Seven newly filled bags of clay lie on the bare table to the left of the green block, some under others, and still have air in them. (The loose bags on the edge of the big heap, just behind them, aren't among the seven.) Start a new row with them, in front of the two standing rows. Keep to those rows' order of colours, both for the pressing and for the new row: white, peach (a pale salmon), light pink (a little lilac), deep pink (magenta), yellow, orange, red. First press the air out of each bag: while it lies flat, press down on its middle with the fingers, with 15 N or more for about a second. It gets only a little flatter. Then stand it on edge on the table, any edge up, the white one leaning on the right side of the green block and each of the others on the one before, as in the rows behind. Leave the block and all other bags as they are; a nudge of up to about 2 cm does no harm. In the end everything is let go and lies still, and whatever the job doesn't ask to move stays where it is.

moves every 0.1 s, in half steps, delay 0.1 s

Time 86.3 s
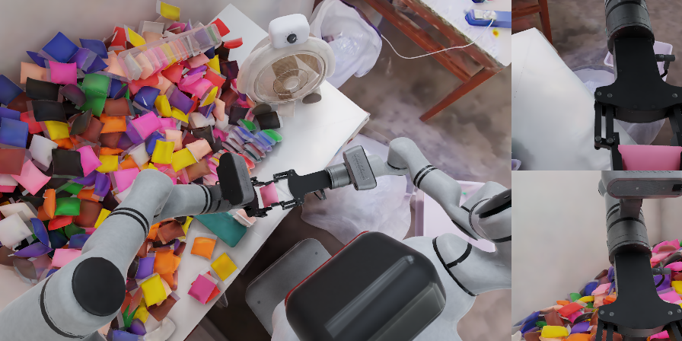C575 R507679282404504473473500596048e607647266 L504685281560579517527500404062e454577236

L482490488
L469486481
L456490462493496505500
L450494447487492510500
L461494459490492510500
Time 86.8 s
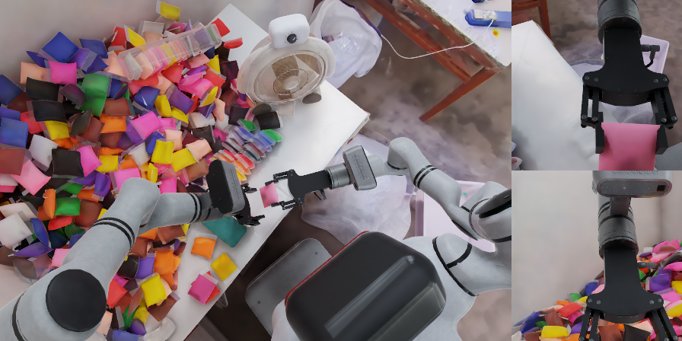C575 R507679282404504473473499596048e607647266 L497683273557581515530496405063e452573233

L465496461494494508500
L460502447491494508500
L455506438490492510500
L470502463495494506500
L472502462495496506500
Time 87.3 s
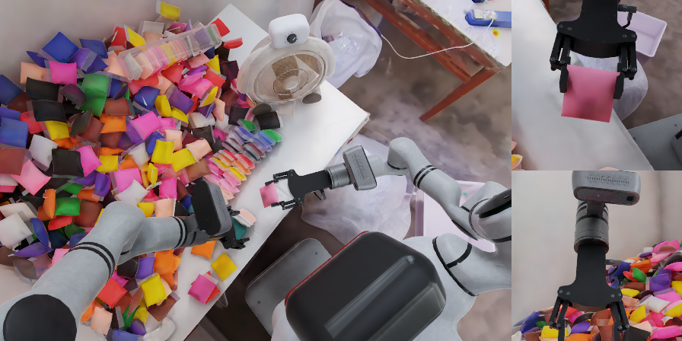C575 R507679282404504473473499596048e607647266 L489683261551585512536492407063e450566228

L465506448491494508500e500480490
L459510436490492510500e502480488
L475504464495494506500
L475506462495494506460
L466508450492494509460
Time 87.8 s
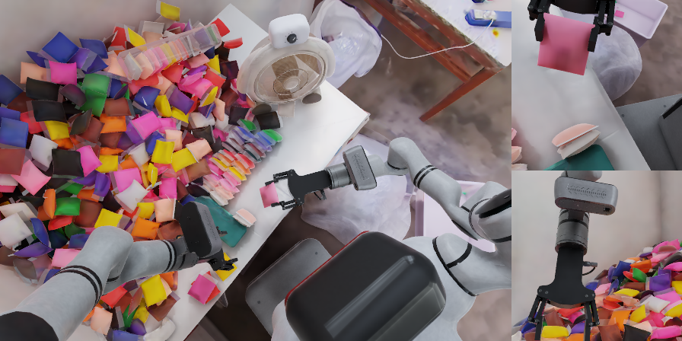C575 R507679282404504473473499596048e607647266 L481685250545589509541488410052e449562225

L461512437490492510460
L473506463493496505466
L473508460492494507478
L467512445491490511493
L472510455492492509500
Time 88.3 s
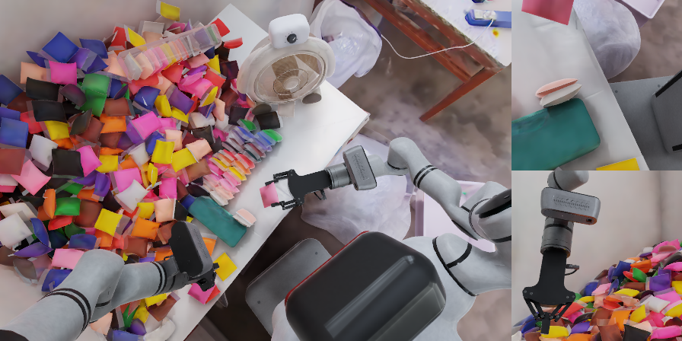C575 R507679282404504473473499596048e607647266 L473687236537593504548484414000e448560222

L476508463491492511500
L473510457489488514500
L474510459487488516500
L475510467487486516500
L483508473487488516500
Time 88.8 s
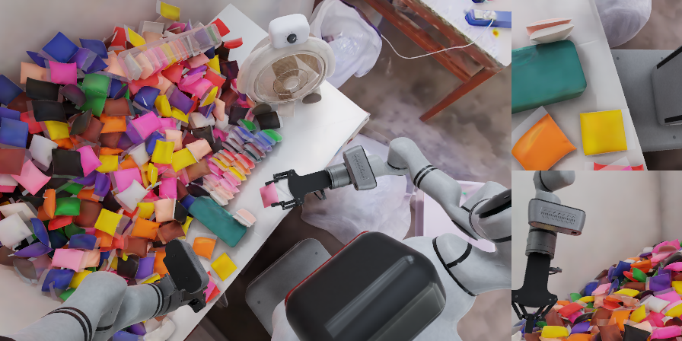C575 R507679282404504473473499596048e607647266 L467690227526596498559483421000e450558223

L484506475487488516500
L487506482489488517500
L487506484489488517500
L490504487489488517500
L490502490491488518500
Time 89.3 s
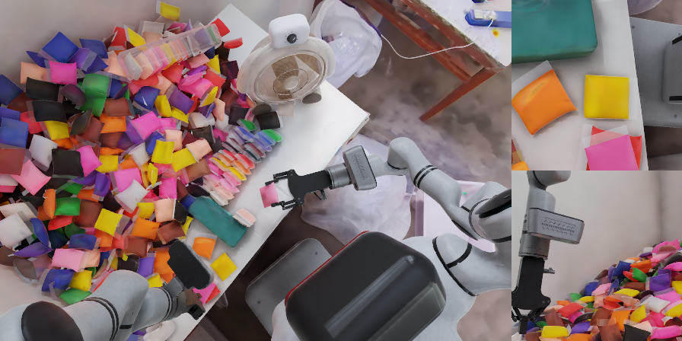C575 R507679282404504473473499596048e607647266 L464691222513599491571484431000e459557230

L493502492491488518500
L493502492491488518500
L493502492491488518500
L493502492492488519500
L494502495492490519500
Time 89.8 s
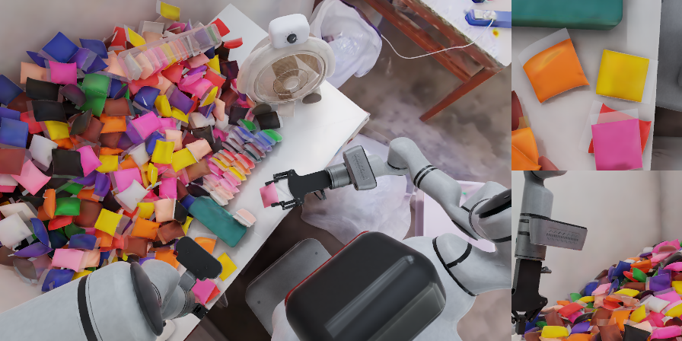C575 R507679282404504473473499596048e607647266 L463692220499599484581492442000e473559237

L495502496493490518500
L495502496495490516500
L494502495496492515500
L497500497497496507500
Le520506504
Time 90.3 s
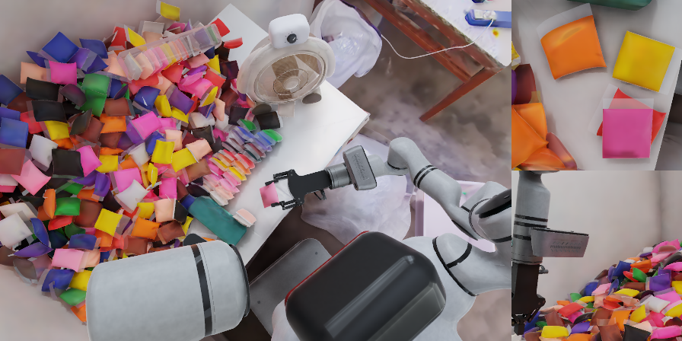C575 R507679282404504473473499596048e607647266 L462692218488597479586500449000e486562241

hold
hold
hold
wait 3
R494510498506494489490 L501510506
R487520494513490480490 L503520513
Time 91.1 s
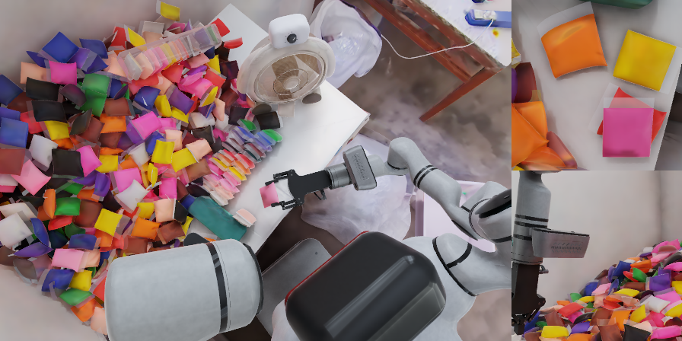C575 R507680281404507472472500596048e608646267 L462692219488597479586500449000e489563242

R487518497514492483490 L505520509
R488520496513492484490 L507518503
R487524494512490482490 L506520505
R484524495514488483490 L505522507
R488514498510492490490 L504514501
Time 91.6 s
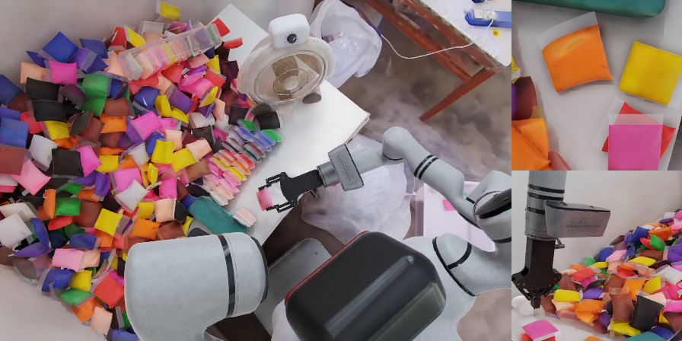C575 R503685280409523466464495593048e610644271 L462697222487597479586500449000e490567244

R488514498509492489490 L504514498
R487522494511490483490 L503518503
R484524495514488483490 L503522505
R490514497510492490490 L502516501
R488514498510492490490 L501514498
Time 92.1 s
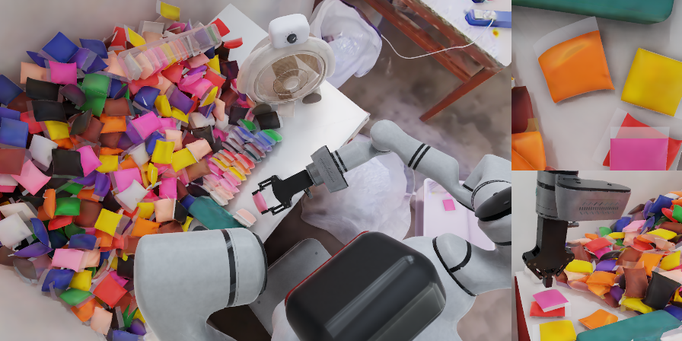C575 R500690278416538461455492589048e608642279 L463701223488597479586500449000e489571245

R488522496511490486490 L503516500
R484522495513488484490 L504516501
R488514498509490489490 L503512500
R490512500510490490490 L500510500
R491516495511490486490 L500510500
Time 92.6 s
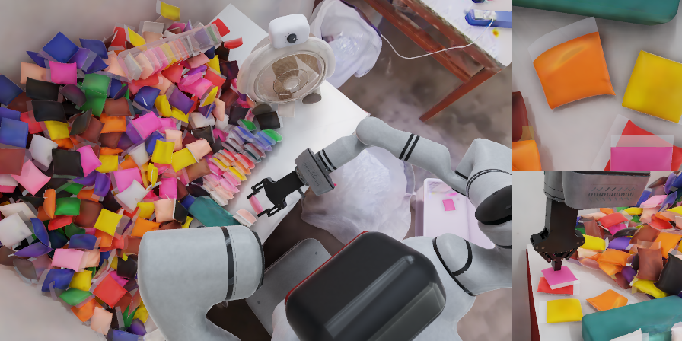C575 R498695277425551458447492584048e604640286 L463704223488597479586500449000e489574246

R489516494511488486490 L501510498500500500500
R488512498509490489490 L501508498
R491512498510488488490 L503508500
R493512497510488488490 L503508500
R493510497510488488490 L503508500
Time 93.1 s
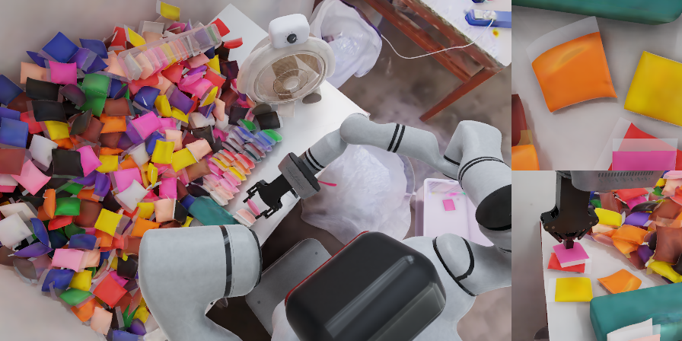C575 R496698276435561456439492579048e598637293 L463706223487597479586500449000e488576246

R494510498509488489490 L503508500
R494508498510486488490 L503508500
R495508496510488485490 L503508500
R493506497510486485490 L503506500
R494504498509488489490 L503506500
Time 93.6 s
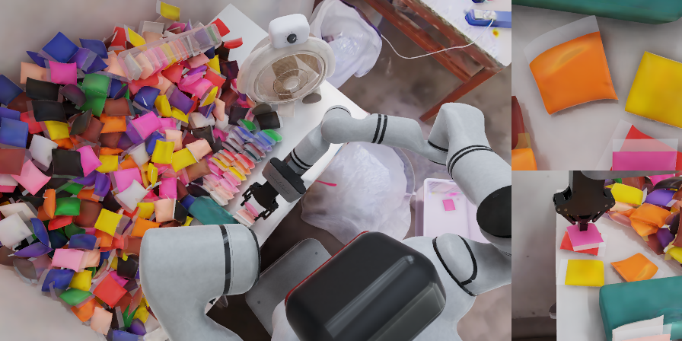C575 R495701274449573455430495571048e587633301 L463707223487597479586500449000e488577247

R494504495508486486490 L503506500
R496506492509482482490 L503508500
R492502494510484485490 L503508500
R492500491505490491490 L503508500
R495502491503494497490 L503508500
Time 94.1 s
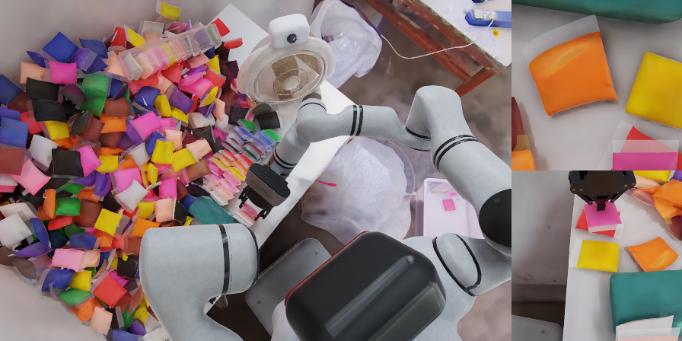C575 R494702274464582455422500563048e577629305 L463708223488597479586500449000e488578247

R495502491 L503510500
R493502492 L503510500
R493502492 L503510500
R495504493 L503508500
R495504496500500500517 L503508500
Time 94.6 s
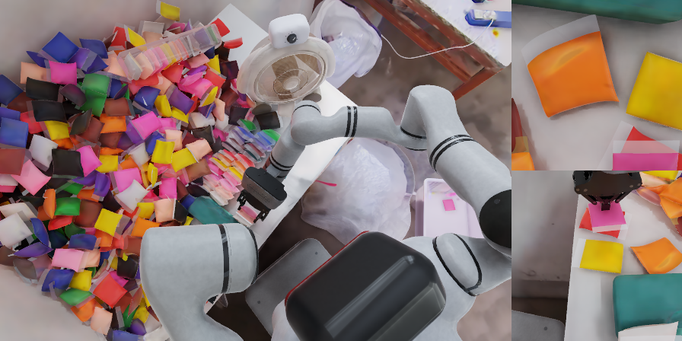C575 R493703273465582455421500562048e575628305 L463708223488597479586500449000e488578247

R497502497500500500517 L503508500
R497500497499500502514 L503508500
R498500496 L503508500
L503508500
L503508500
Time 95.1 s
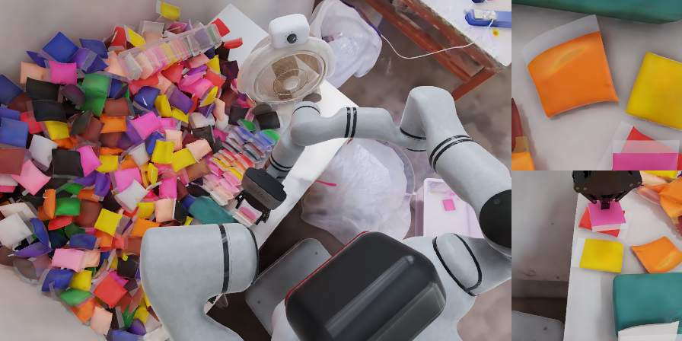C575 R493703273464582455422500562063e575629305 L463708223487597479586500449000e488578247

L503508500
L503508500
L503508500
L503508500
L503508500
L503508500
L503508500
L503508500
L503508500
R503494505 L502496501500500500540
R507486508 L500484500500500500540
R508484512 L500478500500500500540
R512482514498508506500 L497484497500500500540
R513480516493514515500 L493488497502500501540
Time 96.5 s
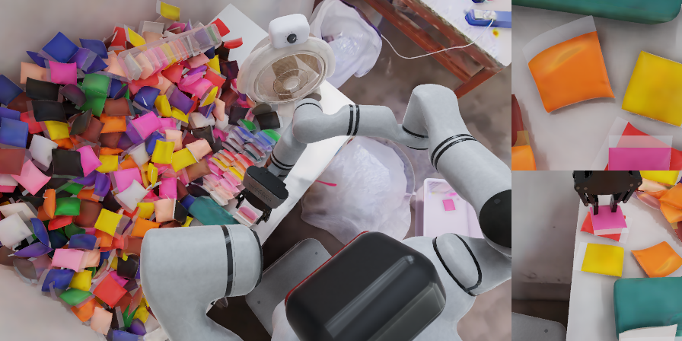C575 R494700273462580455422498563063e579629304 L464705222488597478586499449039e488575246

R518480519489520520500 L490492497502500501524
R519480518488524521500 L495496493500500500512
R520482516487524523500 L497500495
R520482516484522523500
R520482516484522523500 L498504499
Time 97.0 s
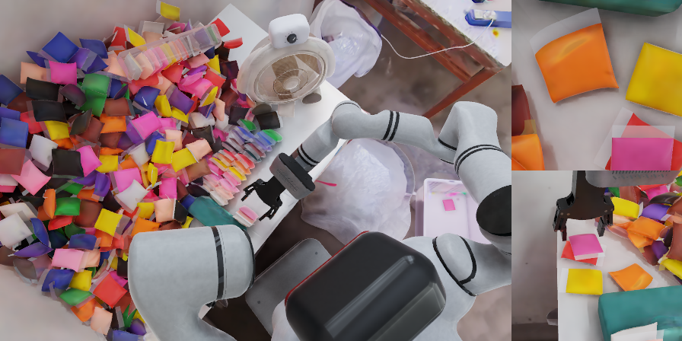C575 R497694276441567455434491574063e596633298 L462704222487597479586500448063e487574246

R520480513484522523500 L498508499
R520480511482522522500 L500512500
R518480509482520522500 L501514498
R513490506487512513500 L501510498
R510490503487510513500 L501506498
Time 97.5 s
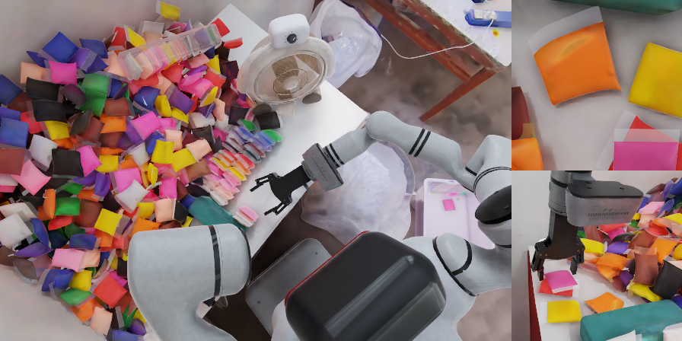C575 R502689279421547459450490586063e609639284 L462706222487597479586500448063e486576246

R511484506489512517500 L501506498
R513490506486512514500 L501506498
R510490503487510513500 L501506498
R509488505489510514500 L503506500
R510488503489510514500 L501504498
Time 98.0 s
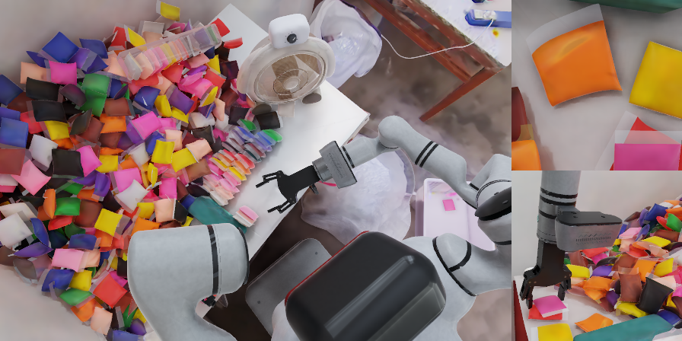C575 R504686281412531463459492591063e611642276 L462708222487597479586500448063e486577247

R507490503491508511500 L501504498
R506490502491506511500
R507492503492506509500
R509492502491506508500 L502502501
R506492502492506509500 L502504501
